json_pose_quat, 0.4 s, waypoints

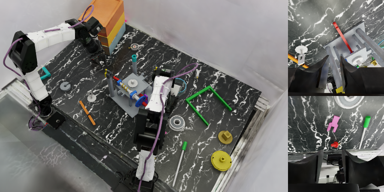R 274 -199 136, 0 -15 -99, 13 -98 15, 43. L 339 208 147, 28 -17 -94, 78 -53 33, 24. Camera -167 -423 1105, 42 31 -85, 60 -80 1
{"right": {"position": [0.274, -0.199, 0.136], "rotation": [0.074, 0.995, 0.066, -0.003], "gripper": 0.043}, "left": {"position": [0.339, 0.208, 0.147], "rotation": [0.145, 0.871, 0.463, 0.084], "gripper": 0.024}}

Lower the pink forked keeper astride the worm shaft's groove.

{"right": {"position": [0.291, -0.224, 0.073], "rotation": [-0.011, 0.988, -0.100, -0.121], "gripper": 0.044}}
